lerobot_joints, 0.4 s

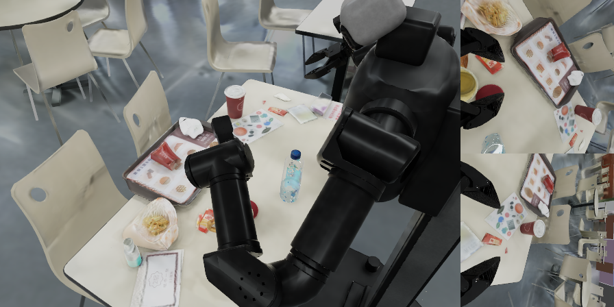R joints 4 -7 -48 -130 32 47 93, 374 -453 233, 76 29 -58, 36 -93 1, 92. L joints -15 56 -17 -136 89 72 30, 377 142 180, 45 -40 -80, -66 -75 1, 62. Camera -26 755 967, 38 -62 -69, -86 -52 0
{"right_j1.pos": 3.6, "right_j2.pos": -7.0, "right_j3.pos": -47.9, "right_j4.pos": -129.6, "right_j5.pos": 31.8, "right_j6.pos": 46.7, "right_j7.pos": 92.6, "right_grip.pos": 100, "left_j1.pos": -14.9, "left_j2.pos": 55.8, "left_j3.pos": -16.9, "left_j4.pos": -135.7, "left_j5.pos": 88.6, "left_j6.pos": 72.0, "left_j7.pos": 29.8, "left_grip.pos": 67}

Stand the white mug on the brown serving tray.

{"right_j1.pos": 3.6, "right_j2.pos": -7.0, "right_j3.pos": -47.9, "right_j4.pos": -129.6, "right_j5.pos": 31.8, "right_j6.pos": 46.7, "right_j7.pos": 92.6, "right_grip.pos": 100, "left_j1.pos": 41.3, "left_j2.pos": 71.4, "left_j3.pos": 22.5, "left_j4.pos": -153.2, "left_j5.pos": 64.3, "left_j6.pos": 56.3, "left_j7.pos": 2.2, "left_grip.pos": 50}
